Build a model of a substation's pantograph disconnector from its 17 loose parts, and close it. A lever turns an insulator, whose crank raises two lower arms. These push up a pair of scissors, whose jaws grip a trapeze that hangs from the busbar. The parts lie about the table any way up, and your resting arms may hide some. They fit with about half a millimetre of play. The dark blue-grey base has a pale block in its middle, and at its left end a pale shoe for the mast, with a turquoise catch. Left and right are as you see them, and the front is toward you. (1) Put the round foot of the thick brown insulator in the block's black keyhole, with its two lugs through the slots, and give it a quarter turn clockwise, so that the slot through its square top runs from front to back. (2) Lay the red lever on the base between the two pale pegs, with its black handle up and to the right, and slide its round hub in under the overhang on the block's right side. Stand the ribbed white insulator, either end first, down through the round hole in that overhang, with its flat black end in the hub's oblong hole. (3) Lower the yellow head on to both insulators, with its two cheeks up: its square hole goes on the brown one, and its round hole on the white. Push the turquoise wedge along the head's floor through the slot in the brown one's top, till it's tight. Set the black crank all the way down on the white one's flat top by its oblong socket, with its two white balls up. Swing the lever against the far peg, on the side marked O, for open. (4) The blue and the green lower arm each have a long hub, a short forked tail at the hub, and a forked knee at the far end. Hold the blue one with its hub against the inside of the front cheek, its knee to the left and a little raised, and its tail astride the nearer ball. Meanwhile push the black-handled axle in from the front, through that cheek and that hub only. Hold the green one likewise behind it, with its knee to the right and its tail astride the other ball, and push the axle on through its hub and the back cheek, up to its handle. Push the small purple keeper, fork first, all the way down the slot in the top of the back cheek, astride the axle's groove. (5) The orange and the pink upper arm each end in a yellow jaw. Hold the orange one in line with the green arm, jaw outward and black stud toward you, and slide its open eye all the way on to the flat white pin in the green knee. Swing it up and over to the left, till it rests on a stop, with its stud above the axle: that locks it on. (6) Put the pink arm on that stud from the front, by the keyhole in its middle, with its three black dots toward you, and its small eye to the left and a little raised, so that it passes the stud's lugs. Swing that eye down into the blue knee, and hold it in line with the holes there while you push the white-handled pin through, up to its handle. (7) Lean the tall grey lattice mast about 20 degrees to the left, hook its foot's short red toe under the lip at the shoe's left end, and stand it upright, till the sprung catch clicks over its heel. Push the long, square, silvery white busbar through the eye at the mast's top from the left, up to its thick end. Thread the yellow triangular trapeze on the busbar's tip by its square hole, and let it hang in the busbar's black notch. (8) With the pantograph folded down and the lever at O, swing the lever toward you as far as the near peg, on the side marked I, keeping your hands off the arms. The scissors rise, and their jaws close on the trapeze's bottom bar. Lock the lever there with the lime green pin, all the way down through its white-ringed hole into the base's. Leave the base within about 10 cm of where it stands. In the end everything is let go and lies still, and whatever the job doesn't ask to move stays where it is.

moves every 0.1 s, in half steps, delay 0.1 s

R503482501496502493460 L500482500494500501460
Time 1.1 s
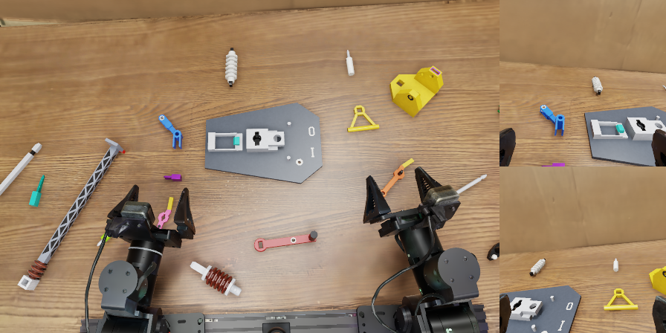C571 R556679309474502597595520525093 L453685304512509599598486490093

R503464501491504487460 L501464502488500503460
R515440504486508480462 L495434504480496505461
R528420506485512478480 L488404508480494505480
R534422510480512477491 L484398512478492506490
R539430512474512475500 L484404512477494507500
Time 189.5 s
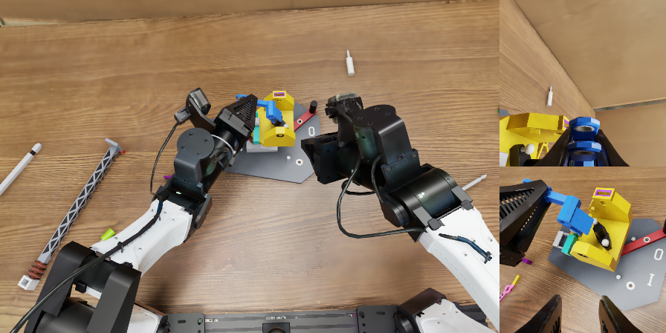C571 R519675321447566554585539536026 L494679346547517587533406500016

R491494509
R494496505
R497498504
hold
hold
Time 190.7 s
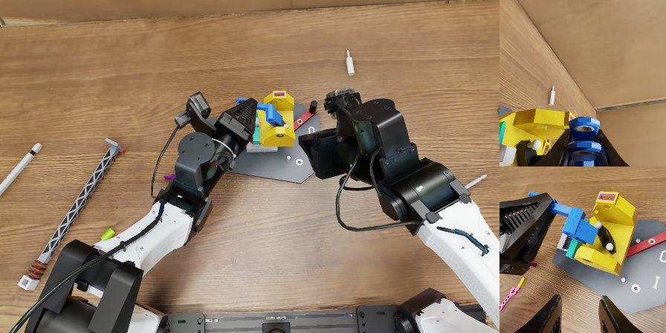C571 R518674322446565553584541535026 L494681344546517587533406500016

L507516496
L507516496
L508516498
L508514498
L505512497499500498490
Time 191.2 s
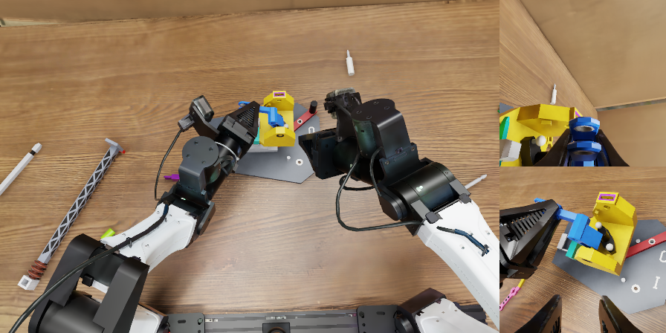C571 R518674323446565553584541535026 L496684344546517587533406500016

L504510498
L505510496
L505512497
L506510499
L504510500
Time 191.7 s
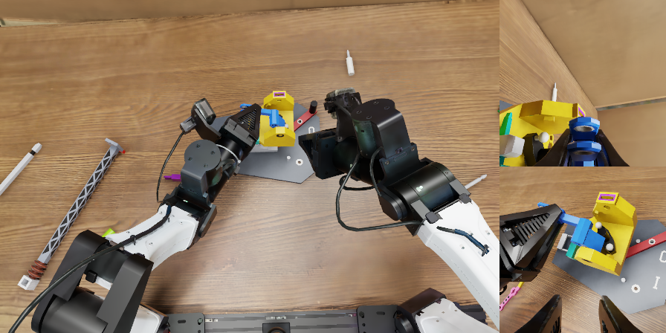C571 R518674323446565553584541535026 L496684343546516587533406499016

L504508500
L504506500
L504506500
L502506499
L503504501
hold
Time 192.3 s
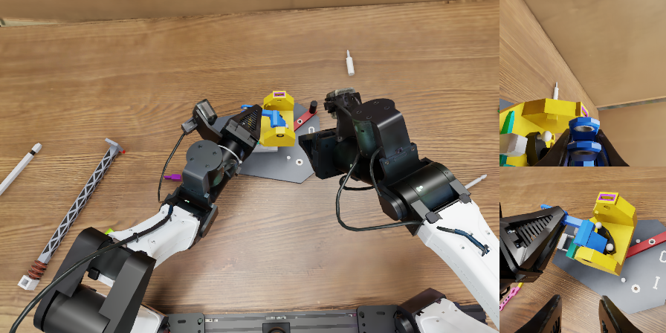C571 R518674323446565553584541535026 L496685343546516587533406500016

hold
hold
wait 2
L502500499
L502502499500502500490
L504506500
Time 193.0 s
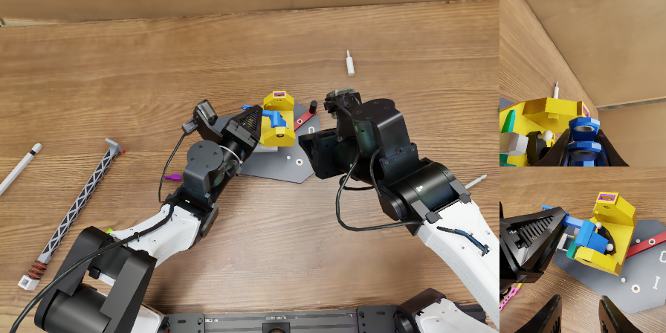C571 R518674323446565553584541535026 L497686343546516587533405500016

L504508500
L506506499
L507502501
L507502501
L508504503
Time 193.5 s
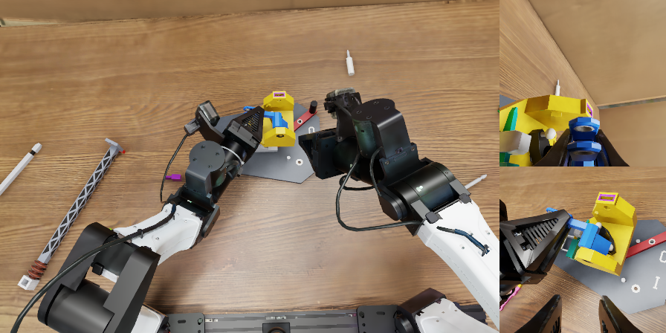C571 R518674323446565553584541535026 L498687343547517587533406501016

L507504501
L507506501
L504504500
L503504501
L502504499
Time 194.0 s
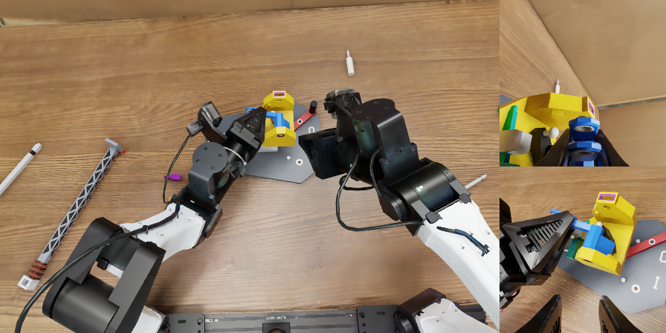C571 R518674323446565553584541535026 L498688343546516587533405500016

L502504499
L502504499
L504504498
L502504499
L502504499
L502504499
L502504499
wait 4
L498494501
L498494501
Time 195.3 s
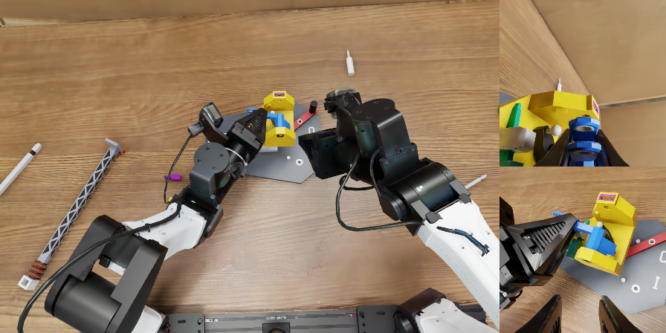C571 R518674323446565553584541535026 L499689343547517587533406501016

L500494500
L501492502
L501492502
L501492502
L503492501
L503492501
L501492502
L501492502
L501492502
L501492502
L501492502
L501492502
L501492502
L501492502
L500492500
L503490501
L503488501
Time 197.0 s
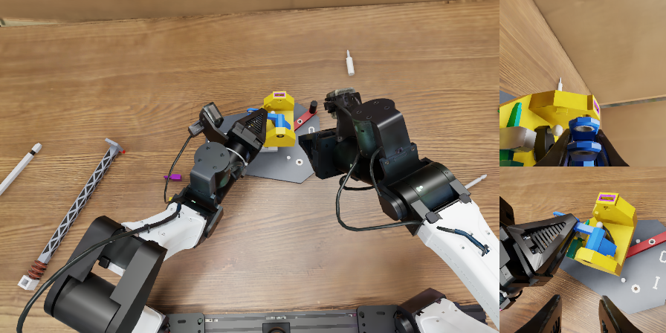C571 R518674323446565553584541535026 L499689343547518587533406501016

L503488501
L503490501
L503490501
L503488501
L503488501
L503490501
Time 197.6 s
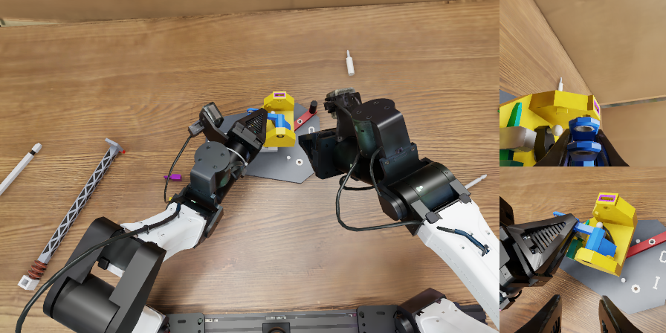C571 R518674323446565553584541535026 L499689343546518587533406502016

L503490501
L503492501
L503492501
L503494501
L503494501
L503494501
L503496501
L502496499
L502496499
L502496499
L502496499
L502496499
L502496499
L502498499
L502496499
R512486497504514498515 L502496499
R522472496505526497515 L502498499
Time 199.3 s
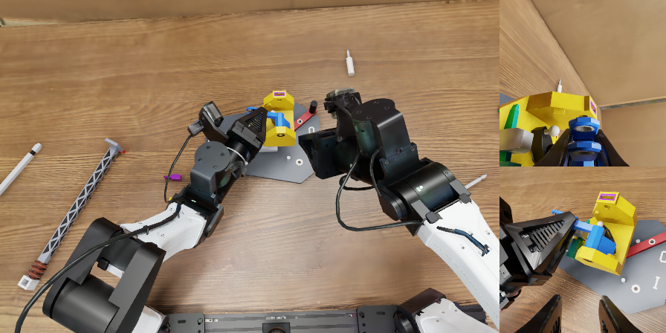C571 R518674323446565553584541535030 L499688343546517587534406501016

R540476487502538495507
R550482475501544493500
R562500472497548490500
R572518469497552488500
R575532467495552489500
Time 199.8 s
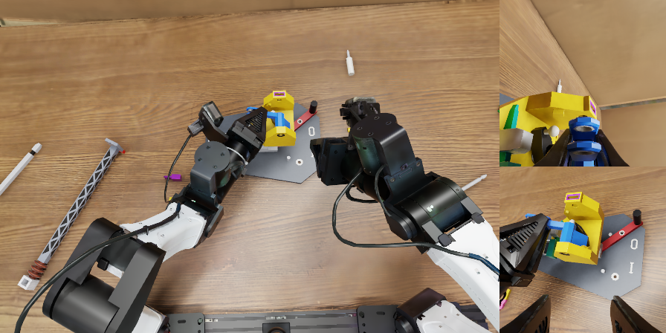C571 R526672319462569562592536515041 L499688343546517587534406501016

R578542464494552487500
R581546465494552487500
R584548468496552487500
R588550470497552488500
R590550469498552487500
